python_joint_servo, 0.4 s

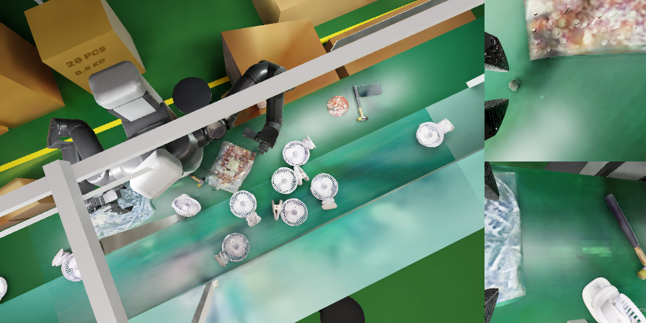R joints 72 -12 -56 -153 12 -10 93, 55 -316 181, 0 35 -94, 100 0 0, 92. L joints 111 61 60 -129 -52 -18 -39, 92 445 38, 0 0 -100, -64 77 0, 29. Camera 278 221 1441, -12 6 -99, 42 91 0
right.servo_j([1.255, -0.209, -0.978, -2.674, 0.214, -0.183, 1.618])
right.gripper.move(0.092)
left.servo_j([1.929, 1.070, 1.042, -2.253, -0.903, -0.314, -0.682])
left.gripper.move(0.029)

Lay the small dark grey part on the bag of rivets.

left.servo_j([1.917, 1.148, 0.963, -2.203, -0.923, -0.246, -0.649])
left.gripper.move(0.000)
